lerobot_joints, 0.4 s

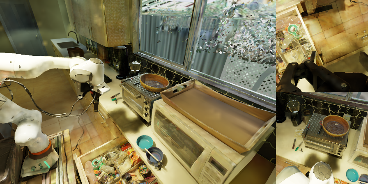R joints -2 -25 -6 -129 5 98 7, 389 -29 251, -12 15 -98, 28 95 11, 88. Camera 301 -810 822, 40 76 -52, 89 -46 0
{"j1.pos": -2.4, "j2.pos": -25.1, "j3.pos": -5.9, "j4.pos": -129.3, "j5.pos": 5.4, "j6.pos": 97.6, "j7.pos": 6.5, "grip.pos": 100}

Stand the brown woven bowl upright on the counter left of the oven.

{"j1.pos": -4.3, "j2.pos": -11.6, "j3.pos": -2.3, "j4.pos": -108.2, "j5.pos": 10.2, "j6.pos": 100.2, "j7.pos": 35.0, "grip.pos": 100}
